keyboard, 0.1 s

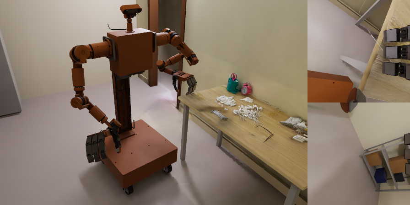R -257 970 1148, 46 80 -39, 70 -6 71, 114, tips -129 -30 147, -226 -162 111, -205 -196 107, -176 -221 95. L 254 953 1999, -23 97 -1, 96 23 15, 69, tips -134 55 132, -162 132 128, -139 161 122, -111 184 113. Base. Camera 987, 0 47 88, 100 0 0

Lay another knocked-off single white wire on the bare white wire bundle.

L> d6 r6 k1 e1 l2 x1
